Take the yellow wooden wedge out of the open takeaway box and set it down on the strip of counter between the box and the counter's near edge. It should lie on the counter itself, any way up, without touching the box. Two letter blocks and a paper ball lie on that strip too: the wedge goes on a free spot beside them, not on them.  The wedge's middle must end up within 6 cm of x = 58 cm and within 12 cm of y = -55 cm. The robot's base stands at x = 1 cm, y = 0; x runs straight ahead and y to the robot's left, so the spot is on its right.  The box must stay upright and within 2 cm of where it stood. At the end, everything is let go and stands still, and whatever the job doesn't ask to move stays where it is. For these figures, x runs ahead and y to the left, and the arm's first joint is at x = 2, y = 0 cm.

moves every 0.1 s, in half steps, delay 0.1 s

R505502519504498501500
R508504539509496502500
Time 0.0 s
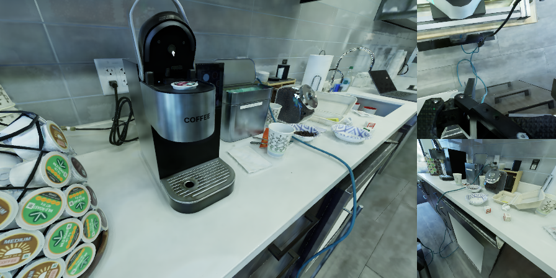C529 R639522305494594467409481462088e701450223

R519508580513494503500
R530510612515492502500
R539512647515492502500
R544512671515492502500
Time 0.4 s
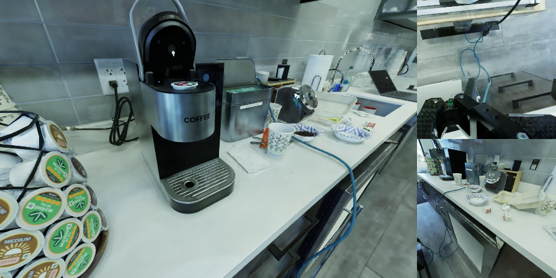C529 R641524316492597475411482459088e699447227

R546512686513492501500
R548514694513492501500
R548516696512490499500
R549518698512490499500
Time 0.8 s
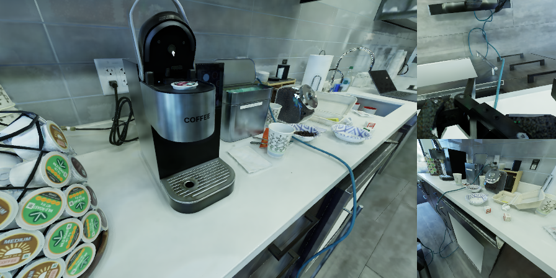C529 R647527342490598483412483455088e693441241

R548520696512490497493
R549520698514490496493
R549522698514490496491
R549524698514490498500
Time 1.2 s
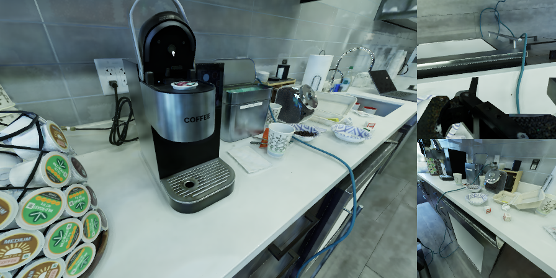C529 R654530368490599490414487451081e685437259

R545526697513490501491
R545528697513490501500
R545532699515492500492
R544534702515492500500
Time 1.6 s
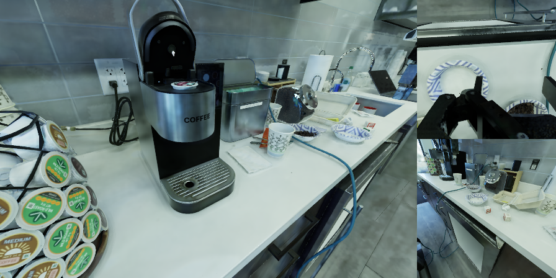C529 R661534393489599497415489448071e676439279

R544538702515490500493
R544540702515490500500
R544544702516490500491
R544548702516490500500
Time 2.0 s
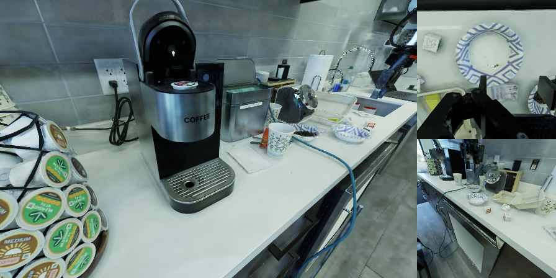C529 R667541419488599504417492445063e669447299

R543554700517490502492
R541560698517488502500
R535564685517488502500
R531564672517488502500
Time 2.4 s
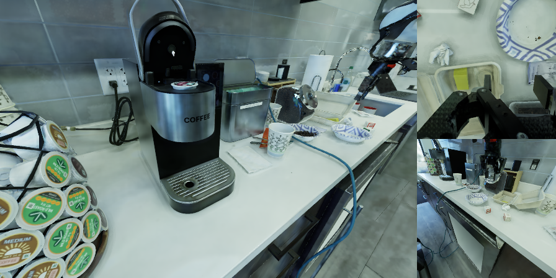C529 R674549444487598511418496442054e667461318

R522560645515490502500
R517554626515490502500
R509538595511492503500
R505524573509494502500
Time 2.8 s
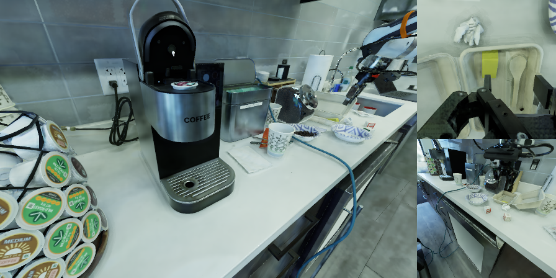C529 R678560460487598516420499440054e669476331

R499506550507494502500
R497494534505496503500
R496488522503496503500
R495486514
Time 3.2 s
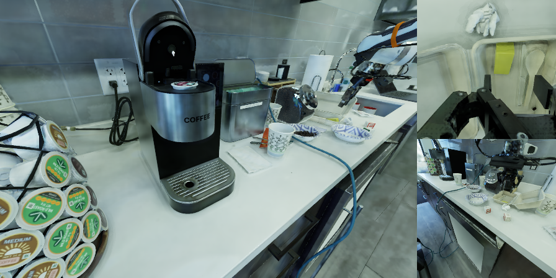C529 R678562465487597519421501439054e671483334

R495488512
R496490509
R498494507
R499498504
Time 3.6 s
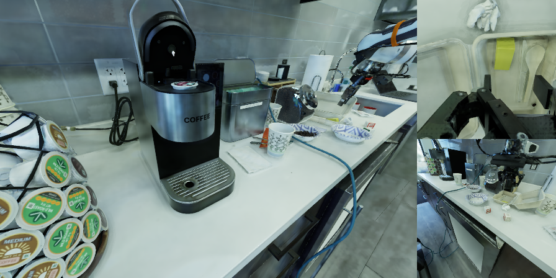C529 R678561466486597519421500439054e671484335

hold
hold
hold
hold
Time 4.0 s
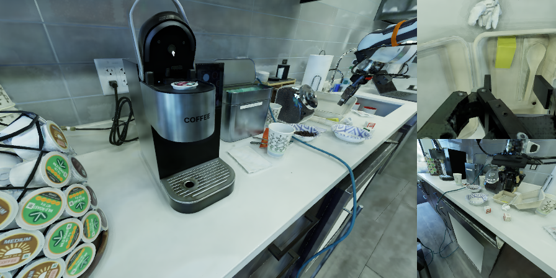C529 R678561466485597519421500438054e672485335

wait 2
R498518499
R498538499500504500500
R498556499
R498568501500508500500
R501572502502508499500
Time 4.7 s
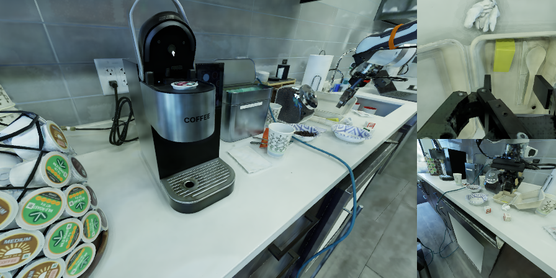C529 R677567466485597517421499438054e672487336

R502570501504508499500
R502566501504508499500
R502564499504506499500
R502554499502506499500
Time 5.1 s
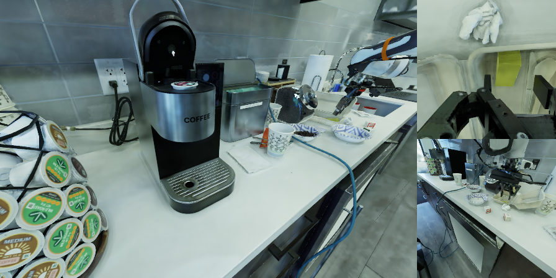C529 R677577466485597518420499440054e671490338

R502544499
R502532501
R503522503
R503512503
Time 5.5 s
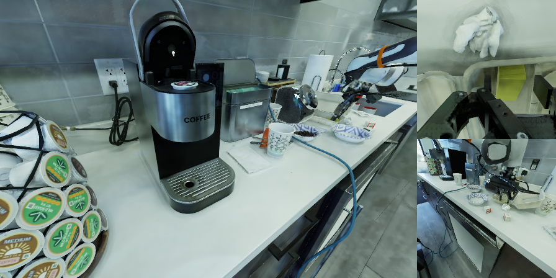C529 R677583466485597517420498440054e671493338

R503504503
R503502503
R503500503
R503502503
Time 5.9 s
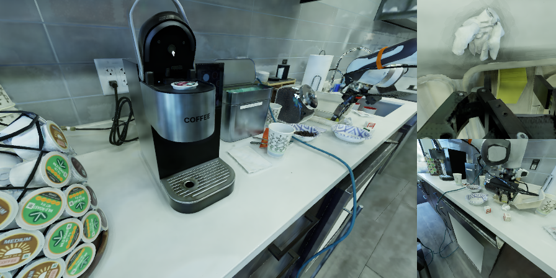C529 R677583466485597518420499441054e671493338

hold
hold
R499500496
R499498496
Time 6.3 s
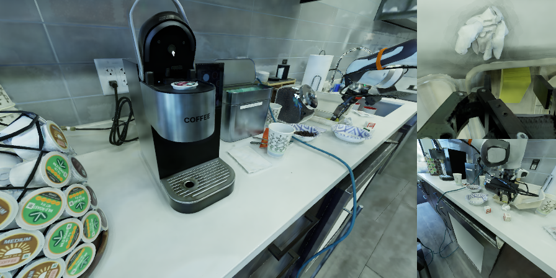C529 R677584467486597519419500441054e671493338

R499496496
R499494496
R499494496
R499494496
R499496496
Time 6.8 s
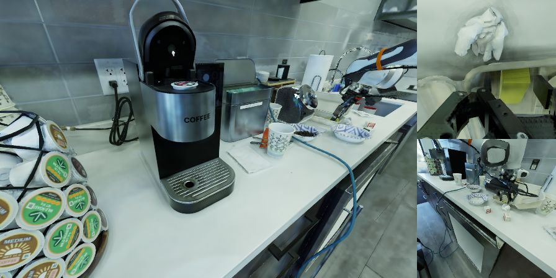C529 R677584467486597519419500442054e671493338

R499498496
hold
hold
hold
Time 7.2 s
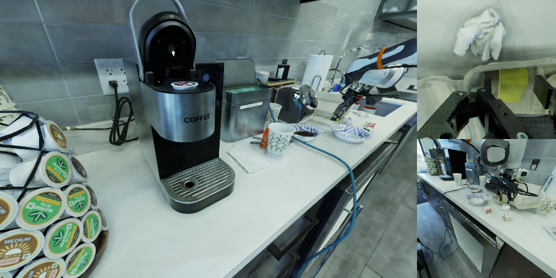C529 R677583466485597519419499442054e671492338

hold
R500500500501498498460
R500500500501500498460
R501500502499500498460
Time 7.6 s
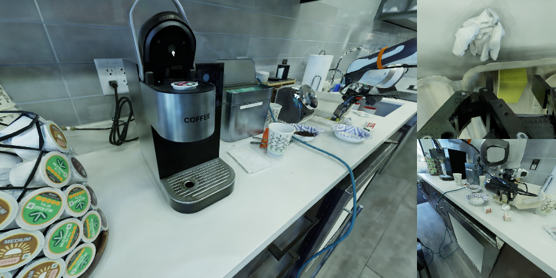C529 R677584466485597519419499442040e671492338

R502500499499500498460
R504500501499500498470
R504500501499500498471
R504500501499500498471
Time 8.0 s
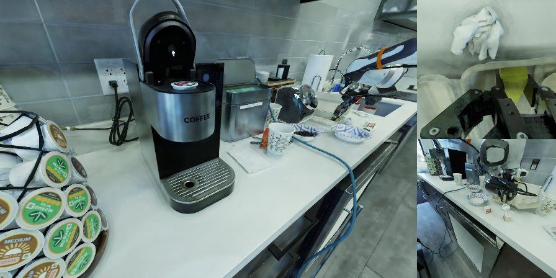C529 R677584466486597519419500442029e671492338

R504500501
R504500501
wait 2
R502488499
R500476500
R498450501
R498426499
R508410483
